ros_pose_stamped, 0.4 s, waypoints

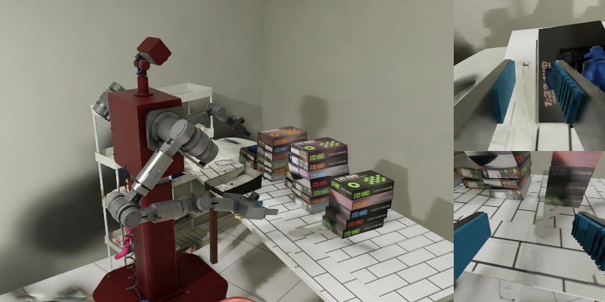R 288 -385 135, 94 1 -35, 1 -100 1, 74. L 723 289 176, 80 5 -59, -8 -98 -19, 33. Camera -668 -1443 879, 55 76 -34, 81 -59 0
right_pose: {position: {x: 0.2884, y: -0.3849, z: 0.1348}, orientation: {x: -0.822, y: -0.008, z: -0.569, w: 0.002}}
right_gripper: {position: 0.0740}
left_pose: {position: {x: 0.7228, y: 0.2886, z: 0.1760}, orientation: {x: -0.889, y: 0.078, z: -0.445, w: 0.070}}
left_gripper: {position: 0.0331}

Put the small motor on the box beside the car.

right_pose: {position: {x: 0.2883, y: -0.3828, z: 0.1334}, orientation: {x: -0.823, y: -0.008, z: -0.569, w: 0.001}}
left_pose: {position: {x: 0.6260, y: 0.1686, z: 0.1415}, orientation: {x: -0.875, y: 0.180, z: -0.445, w: 0.060}}
left_gripper: {position: 0.0327}
